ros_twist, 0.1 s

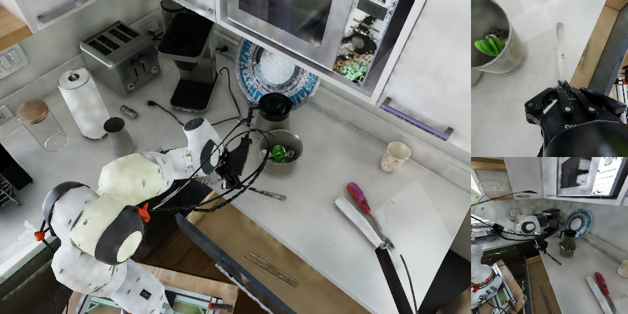R 444 -222 78, -1 -41 -91, -100 3 -1, 11. Camera -168 -367 1176, 55 14 -82, 24 -97 0

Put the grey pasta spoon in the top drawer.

twist: {linear: {x: -0.241, y: -0.071, z: -0.070}, angular: {x: -0.04, y: -0.12, z: -0.62}}
gripper: {position: 0.000}
